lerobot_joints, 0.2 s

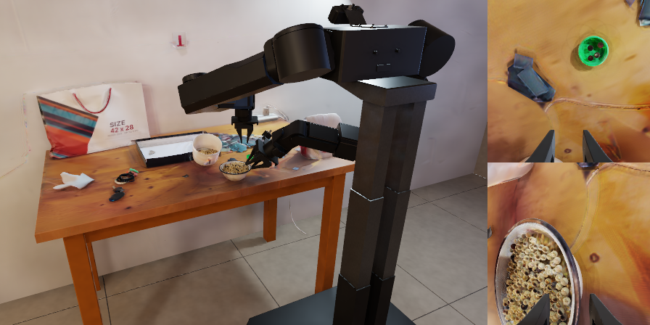R joints -20 -2 60 -92 -76 -57 14, 366 153 47, 51 53 -67, -7 -75 -65, 27. L joints 65 -26 -89 82 76 34 -71, 489 122 96, 6 -2 -100, -39 -92 -1, 18. Camera -758 692 598, 83 -38 -40, -41 -91 0
{"right_j1.pos": -20.0, "right_j2.pos": -1.7, "right_j3.pos": 60.2, "right_j4.pos": -92.3, "right_j5.pos": -75.9, "right_j6.pos": -56.8, "right_j7.pos": 13.7, "right_grip.pos": 27, "left_j1.pos": 64.8, "left_j2.pos": -26.2, "left_j3.pos": -88.7, "left_j4.pos": 82.2, "left_j5.pos": 76.5, "left_j6.pos": 33.9, "left_j7.pos": -71.4, "left_grip.pos": 18}

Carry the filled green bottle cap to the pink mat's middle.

{"right_j1.pos": -20.0, "right_j2.pos": -1.0, "right_j3.pos": 60.2, "right_j4.pos": -93.4, "right_j5.pos": -75.5, "right_j6.pos": -57.1, "right_j7.pos": 13.3, "right_grip.pos": 28, "left_j1.pos": 64.8, "left_j2.pos": -30.8, "left_j3.pos": -88.3, "left_j4.pos": 87.6, "left_j5.pos": 76.7, "left_j6.pos": 34.7, "left_j7.pos": -71.4, "left_grip.pos": 20}
